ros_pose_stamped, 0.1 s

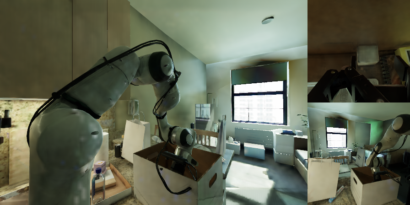R 428 -32 98, -58 11 -81, 18 98 1, 63. Camera -105 -336 541, 80 59 1, 59 -80 -1
pose: {position: {x: 0.4276, y: -0.0317, z: 0.0980}, orientation: {x: -0.085, y: -0.947, z: -0.033, w: 0.308}}
gripper: {position: 0.0630}

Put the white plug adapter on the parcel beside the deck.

pose: {position: {x: 0.4290, y: -0.0402, z: 0.0836}, orientation: {x: -0.074, y: -0.950, z: -0.024, w: 0.301}}
gripper: {position: 0.0637}
